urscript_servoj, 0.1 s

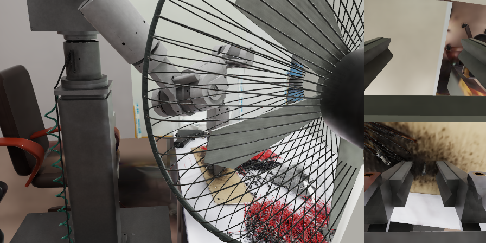R joints 135 -99 -116 -66 18 103 40, 338 -75 34, 1 1 -100, 15 -99 -1, 27. L joints 49 56 -74 -113 -66 131 24, 367 485 273, -7 3 -100, -100 -7 7, 74. Camera 143 -985 476, 9 95 -30, 100 -10 0
servoj([2.3545, -1.7360, -2.0182, -1.1450, 0.3162, 1.7950, 0.7011]) # right
rq_move(161) # right
servoj([0.8624, 0.9782, -1.2856, -1.9653, -1.1591, 2.2923, 0.4241]) # left
rq_move(2) # left

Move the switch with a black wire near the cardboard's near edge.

servoj([2.3737, -1.7200, -2.0689, -1.1317, 0.3675, 1.7827, 0.7390]) # right
rq_move(154) # right
